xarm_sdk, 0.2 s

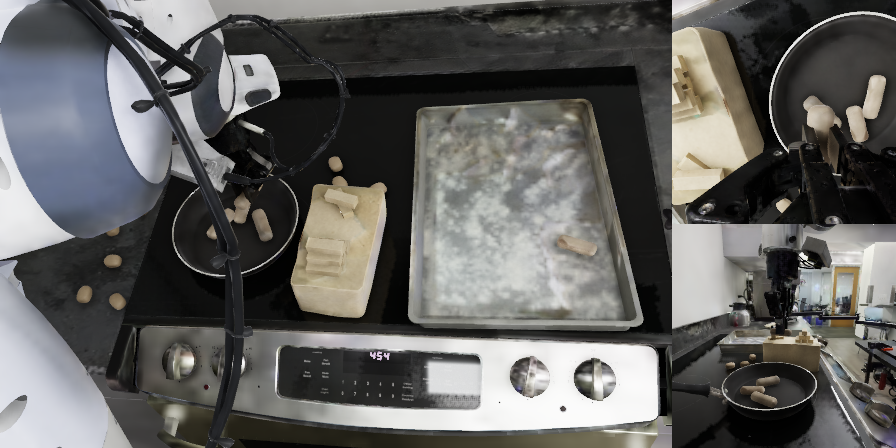R 561 129 146, 0 2 -100, 35 94 2, 15. Camera -4 -208 872, 56 22 -80, 14 -98 -17
arm.set_servo_cartesian([561.4, 129.1, 145.8, 179.0, -0.2, 159.7])
arm.set_gripper_position(141)

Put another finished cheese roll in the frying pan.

arm.set_servo_cartesian([548.2, 182.3, 108.1, 180.1, 0.0, 171.4])
arm.set_gripper_position(0)
